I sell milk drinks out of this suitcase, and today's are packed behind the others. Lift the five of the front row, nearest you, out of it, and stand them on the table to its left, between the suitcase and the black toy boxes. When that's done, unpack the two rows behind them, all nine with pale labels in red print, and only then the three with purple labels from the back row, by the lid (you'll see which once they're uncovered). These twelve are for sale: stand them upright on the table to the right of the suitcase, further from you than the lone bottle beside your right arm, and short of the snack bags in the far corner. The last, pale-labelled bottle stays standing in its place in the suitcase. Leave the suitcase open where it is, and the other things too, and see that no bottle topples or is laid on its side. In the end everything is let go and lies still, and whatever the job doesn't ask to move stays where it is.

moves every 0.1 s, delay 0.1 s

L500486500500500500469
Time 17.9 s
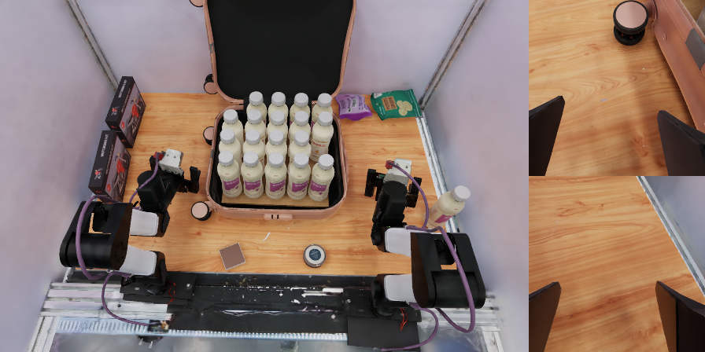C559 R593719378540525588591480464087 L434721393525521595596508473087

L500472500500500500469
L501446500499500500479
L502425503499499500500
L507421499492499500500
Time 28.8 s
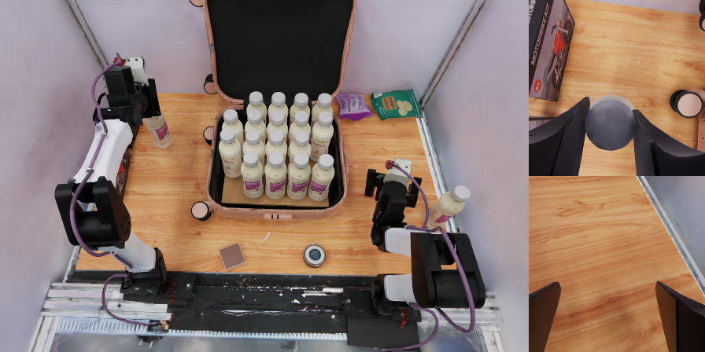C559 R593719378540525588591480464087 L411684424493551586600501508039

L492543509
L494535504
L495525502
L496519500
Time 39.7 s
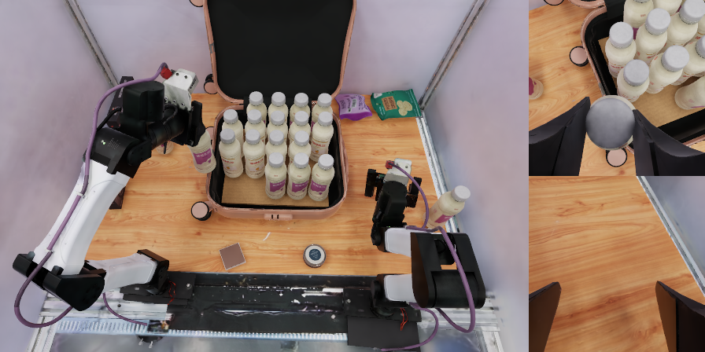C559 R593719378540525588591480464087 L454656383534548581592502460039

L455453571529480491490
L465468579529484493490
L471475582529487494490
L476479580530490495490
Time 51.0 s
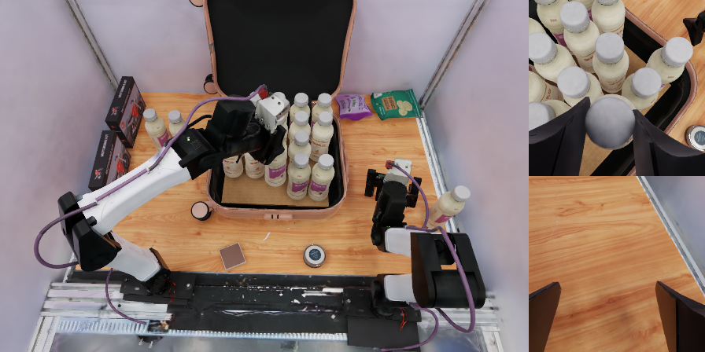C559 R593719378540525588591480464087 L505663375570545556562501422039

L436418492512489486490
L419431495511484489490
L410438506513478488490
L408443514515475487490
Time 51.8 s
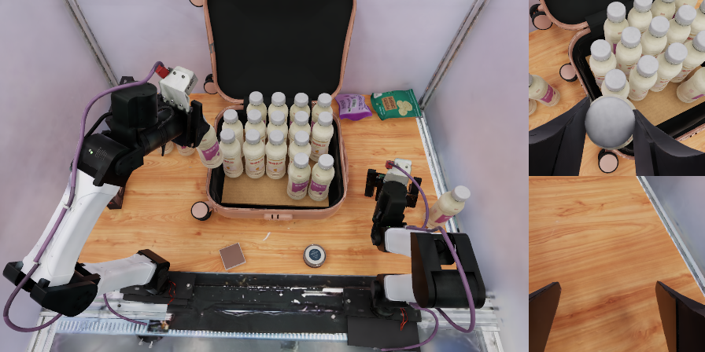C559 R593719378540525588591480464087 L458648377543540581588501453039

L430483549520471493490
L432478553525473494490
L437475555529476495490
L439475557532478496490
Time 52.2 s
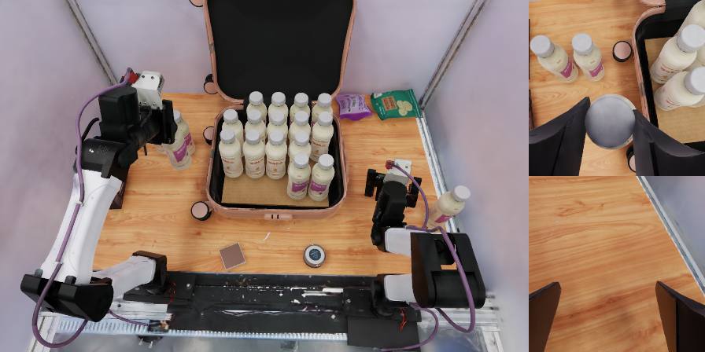C559 R593719378540525588591480464087 L434662387514547587599501483039

L442479559532481498490
L444485561530483500490
L452488558529487501490
L458487553529489502490
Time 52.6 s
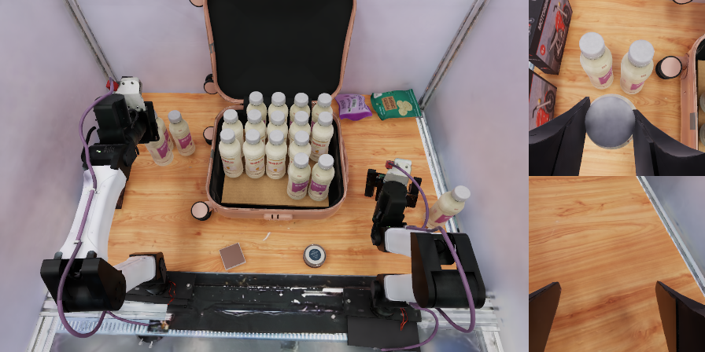C559 R593719378540525588591480464087 L416676399495544590600501505039

L470480544529493502490
L478473538530496503490
L486462532530498503490
L490456529530499504490
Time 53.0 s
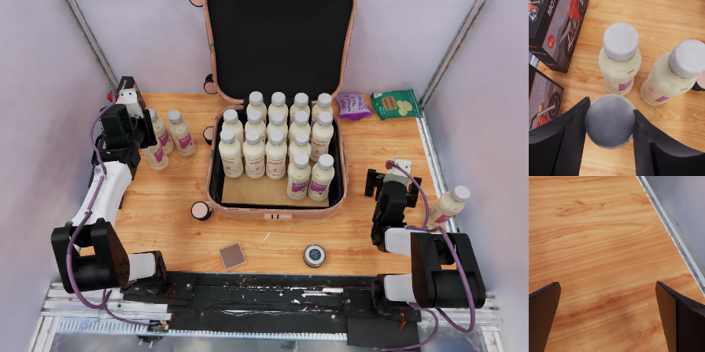C559 R593719378540525588591480464087 L408692406488545589599501513039

L494485518515499502490
L496518508500499499490
L496514507
L496503508
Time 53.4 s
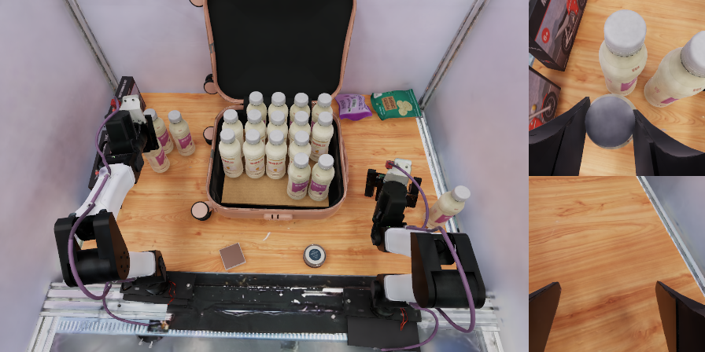C559 R593719378540525588591480464087 L408698407488545588599501513039

L496499505503500500490
L496499505503500500490
L497499505503500500490
L497499505503500500490
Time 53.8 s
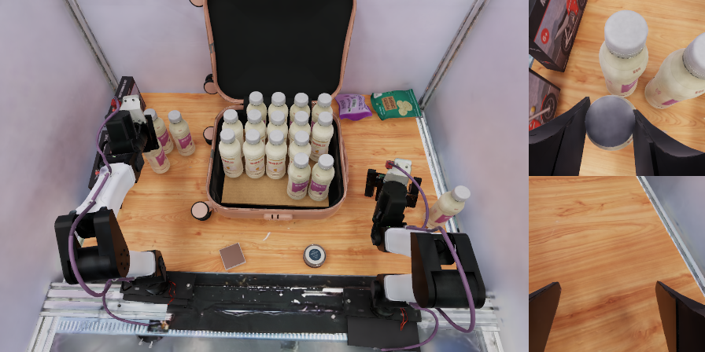C559 R593719378540525588591480464087 L407698407488545589599501513039

L498499504
L499499503
hold
hold
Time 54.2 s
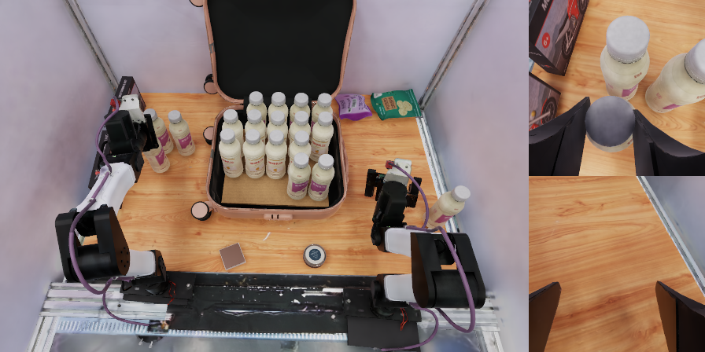C559 R593719378540525588591480464087 L407698409488543589599501513039

hold
hold
hold
L500500500500500500519
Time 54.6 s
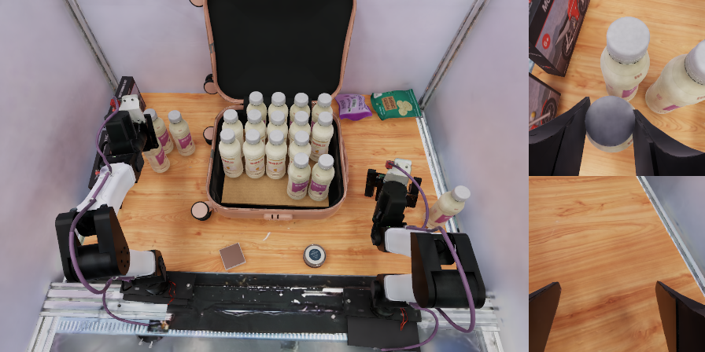C559 R593719378540525588591480464087 L407698409488543590599501513039

L500500500500500500519
L500500499500500500517
L500507495497499499500
L501510493495499499500
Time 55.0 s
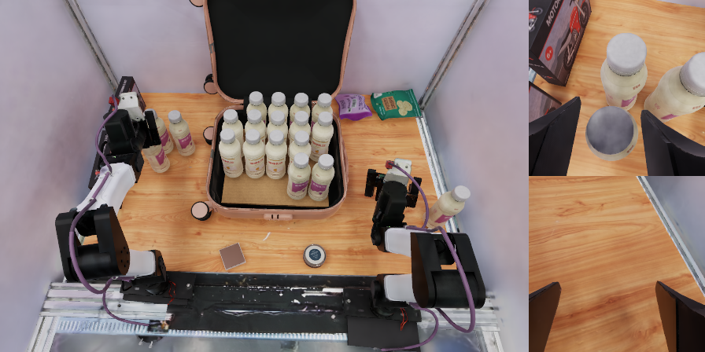C559 R593719378540525588591480464087 L407695410487538592599501513056

L501511493494499499500
L500510493495499499500
L502497486495500499500
L503482479497500500500
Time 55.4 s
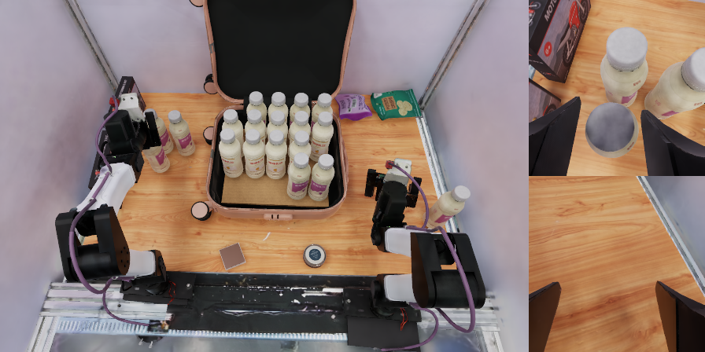C559 R593719378540525588591480464087 L407697410488541591599501513056

L505464472
L507448471
L523445475502506500500
L539449478500511500500
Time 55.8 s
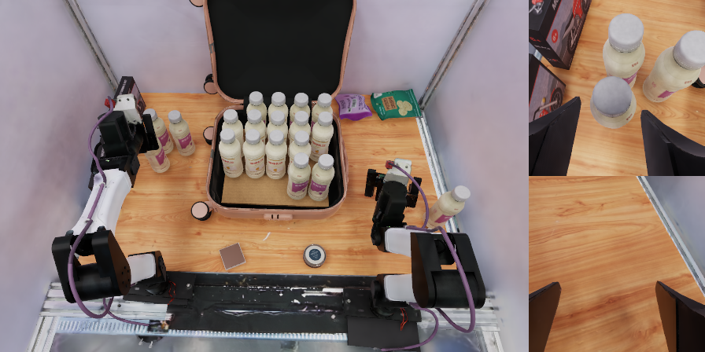C559 R593719378540525588591480464087 L408689401488542590599501513056

L560463478497518500500
L574473476496523500500
L579479475496526500500
L580481474497526501500
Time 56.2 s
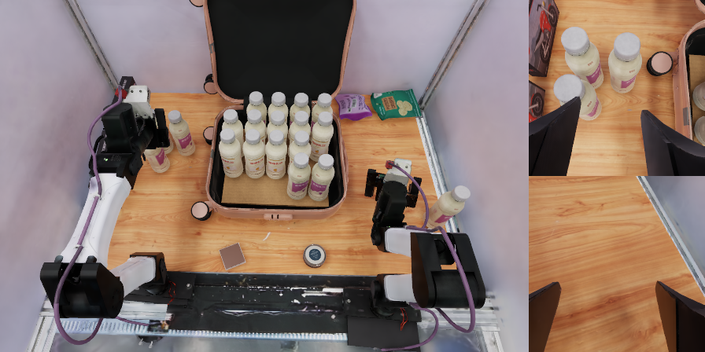C559 R593719378540525588591480464087 L426677395505542591600501494056

L580480476498527501500
L581480476498527501500
L579483478499526501500
L579486479498525501500
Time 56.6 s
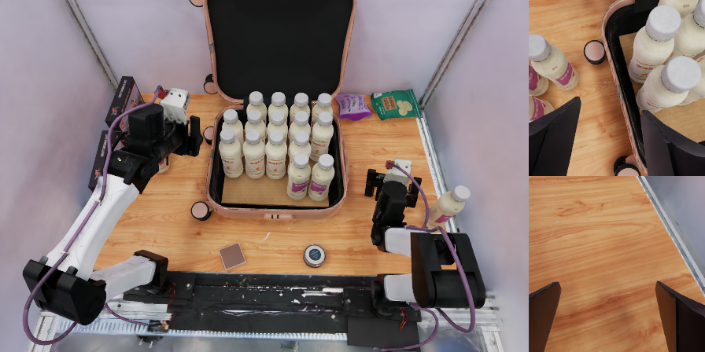C559 R593719378540525588591480464087 L452673387533545583593501463056

L579491480498524501500
L579491480499524501500
L580491481500522500500
L581491481501521500500
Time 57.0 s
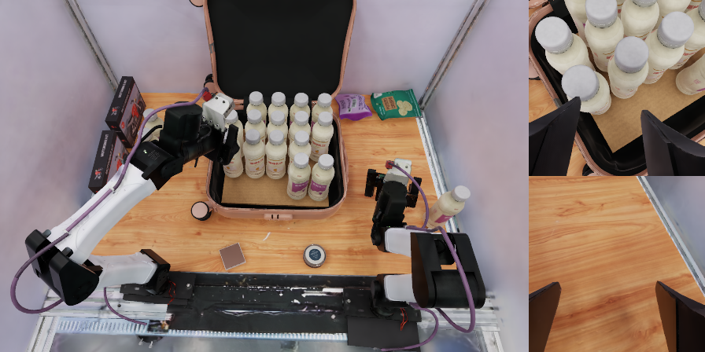C559 R593719378540525588591480464087 L477673380554549569579500438056

L581491482502520499500
L581491484503518498500
L573491488504515497500
L566490491504512496500
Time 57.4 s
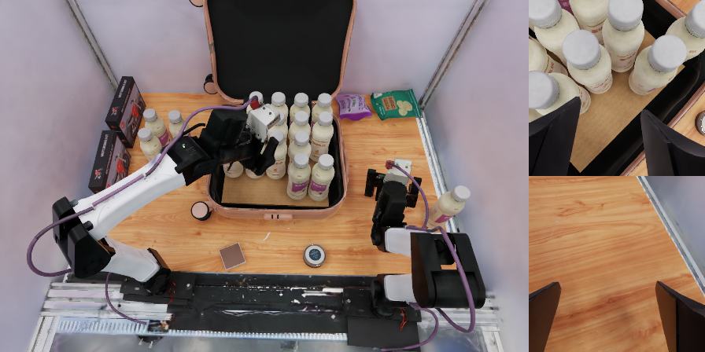C559 R593719378540525588591480464087 L501676373566553553563500422056

L550490496505508495500
L539490499505505494500
L525487501505503494500
L517484503505501494500
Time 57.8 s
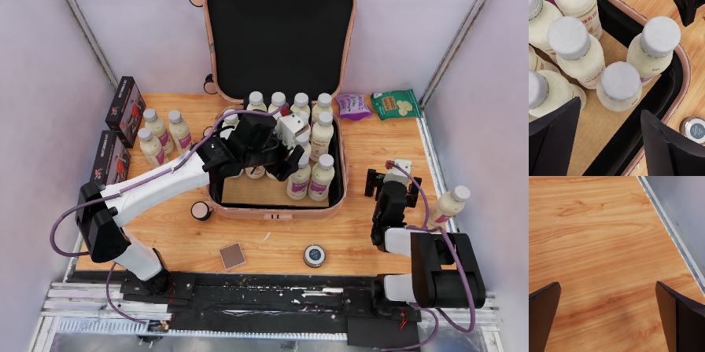C559 R593719378540525588591480464087 L514679370570554547555500417056

L513482503504501495500
L511483502504501495500
L511484502504501496500
L510485502504501496500
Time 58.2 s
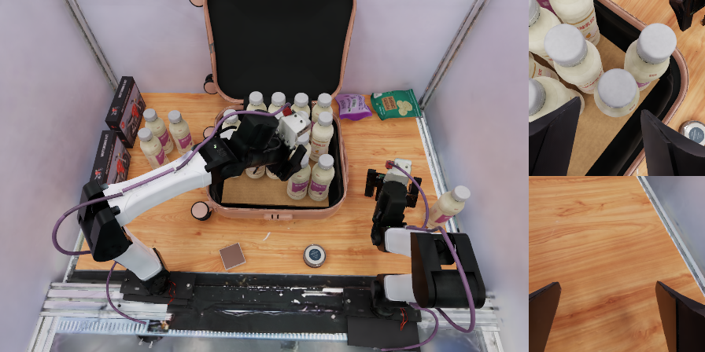C559 R593719378540525588591480464087 L516679371571552547555500417056

L510486501503501496500
L507490501502500498500
L503496501
hold
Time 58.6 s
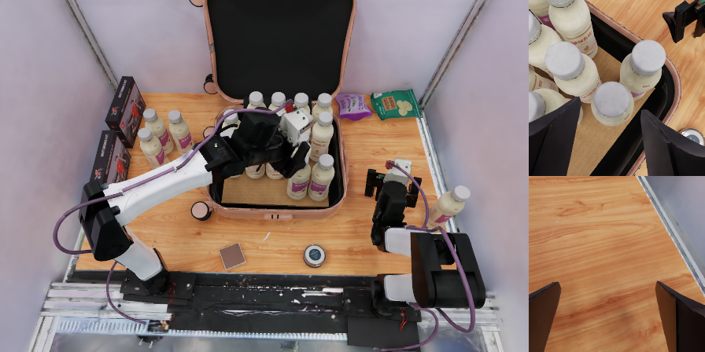C559 R593719378540525588591480464087 L519675371573548548554500416056

L498503500
L498503500
L498503500
L498503499
L499503499
L499503499
L499503499
L499503499
L499503499
L499503499
L499503499
L499503499
L499502499
L499502500
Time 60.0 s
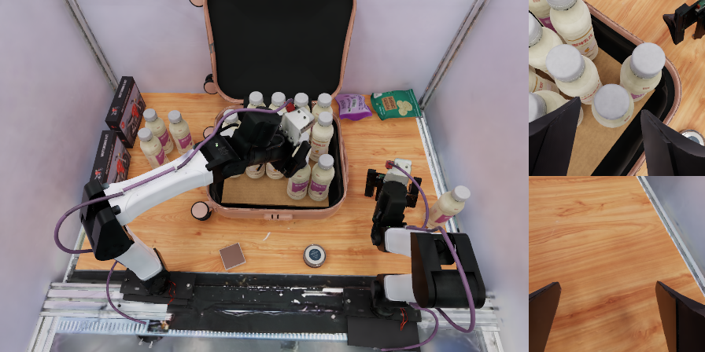C559 R593719378540525588591480464087 L519675371573548548555501416056

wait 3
L506514504
L511527508
L514534510
L515535511
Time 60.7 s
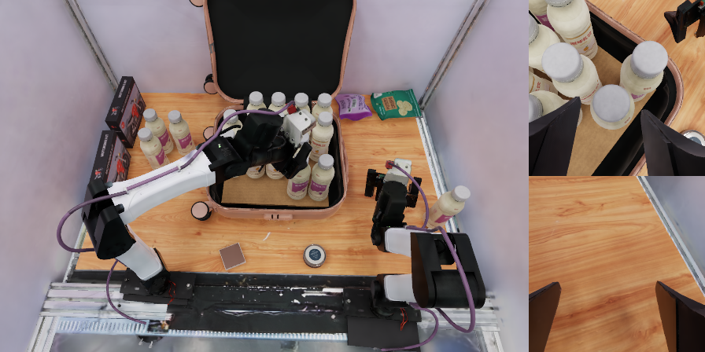C559 R593719378540525588591480464087 L520679372572550547555501416056

L512518509502500497500
L509501507503500495500
L506492505504500495500
L504491505503500495500
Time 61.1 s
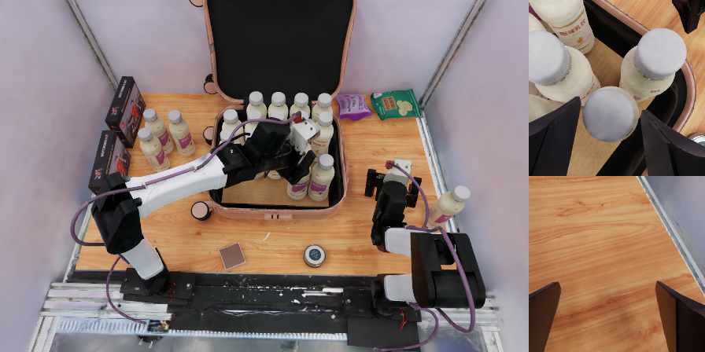C559 R593719378540525588591480464087 L522688373571552547555501416056

L502494504502500497500
L502495503502500497500
L501496501
L501498500
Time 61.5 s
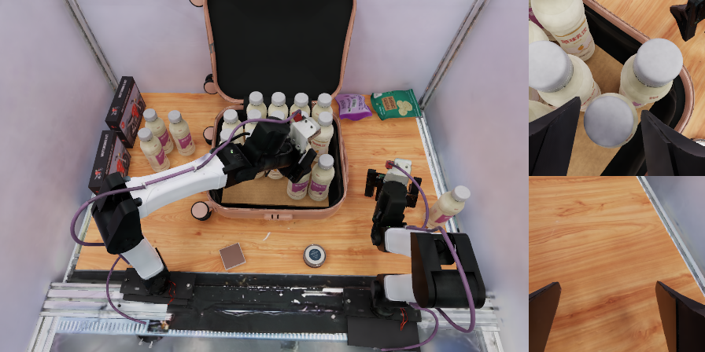C559 R593719378540525588591480464087 L523686374573550548555501416056

hold
L500497500
L499497500
L499498499
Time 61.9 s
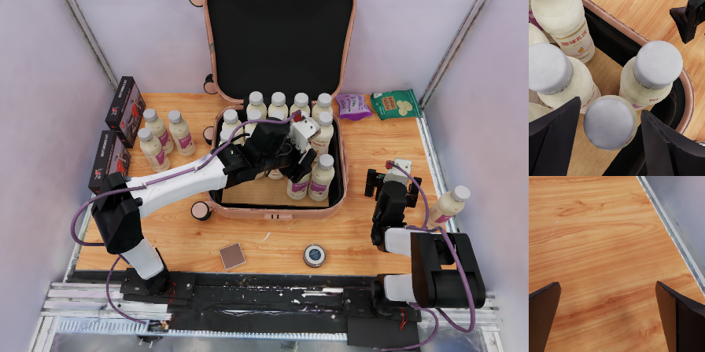C559 R593719378540525588591480464087 L523686374573549548554501416056

L499498499
L500498499
L500498499
L500498499
L499498499
L499498499
L500498499
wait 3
L499499500500500500467
L499499500500500500467
L500500500500500500476
L500501499500500500486
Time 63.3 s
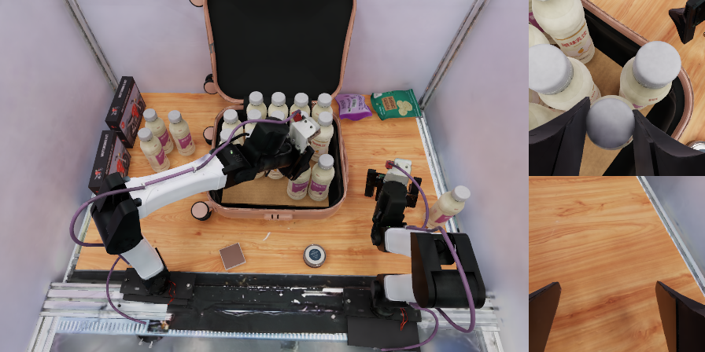C559 R593719378540525588591480464087 L523686374573548548554501416039

L500501499500500500486
L500500500500500500486
L502471502504499494490
L505442504507499488490
L504409503510499485490
L501377503512499482490
L496355502515498477490
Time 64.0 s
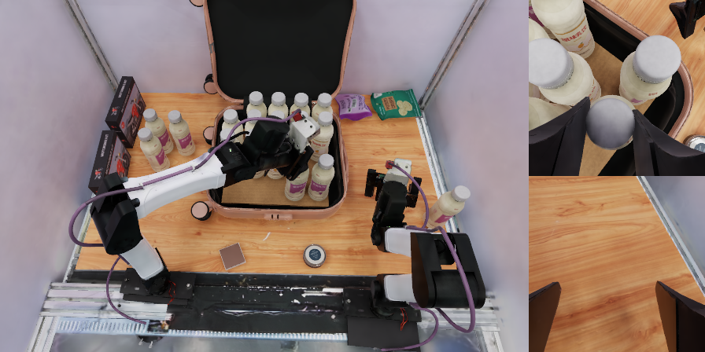C559 R593719378540525588591480464087 L522684373571552546554501416039

L491341503518497472490
L473358498517496474490
L455381493514494479490
L432407492512490483490
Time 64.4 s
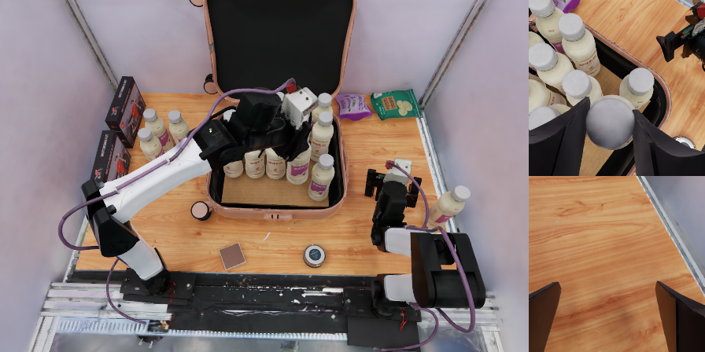C559 R593719378540525588591480464087 L519658372575543549554501416039

L418424495510487486490
L411435504511482486490
L410445511512479486490
L413456520513475487490
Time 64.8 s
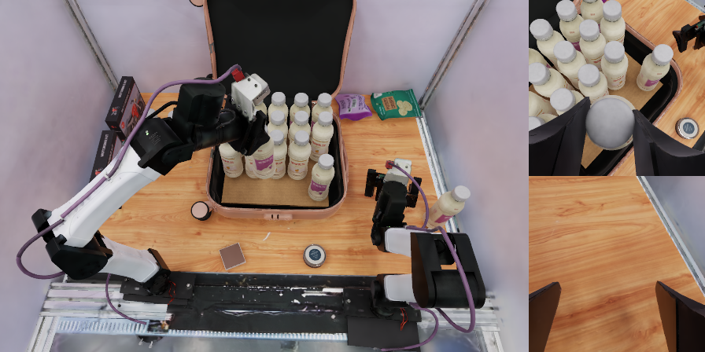C559 R593719378540525588591480464087 L493646368569541559564501424039

L416463527513472488490
L420466537515470488490
L422466544517468489490
L427469551520468490490
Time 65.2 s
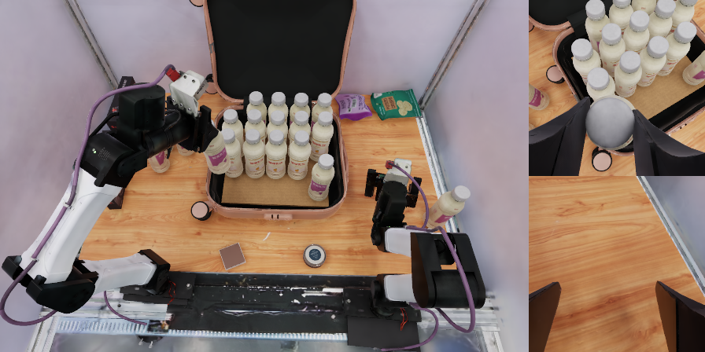C559 R593719378540525588591480464087 L463648374549541577584501446039

L432471557522470491490
L442479563525474491490
L448483567527477492490
L460490568529483494490
